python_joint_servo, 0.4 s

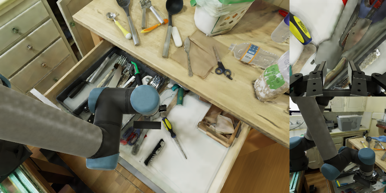R joints -232 -61 122 -154 -73 90, 475 -276 -93, 27 14 -95, -61 79 -5, 34. Camera 232 -451 612, 35 29 -89, 64 -76 1
arm.servo_j([-4.056, -1.067, 2.128, -2.681, -1.267, 1.575])
arm.gripper.move(0.034)

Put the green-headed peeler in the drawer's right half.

arm.servo_j([-3.978, -1.047, 2.181, -2.767, -1.105, 1.350])
